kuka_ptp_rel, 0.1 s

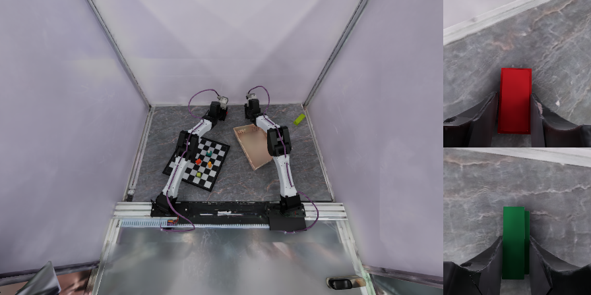R joints 14 150 119 -4 7 3, 652 -154 19, 82 10 -57, 12 -99 0, 23. L joints -23 158 131 -1 3 2, 650 20 21, 79 -39 -47, -44 -90 0, 31. Camera -157 4 982, 49 3 -87, 1 -100 -3

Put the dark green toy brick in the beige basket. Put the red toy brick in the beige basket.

R: PTP_REL {A1 -0.14, A2 -0.91, A3 0.81, A4 -2.76, A5 -0.66, A6 -0.47}
R: GRIP(0.0)
L: PTP_REL {A1 -0.03, A2 -1.34, A3 -0.89, A4 -0.44, A5 -0.02, A6 -0.01}
L: GRIP(0.0)
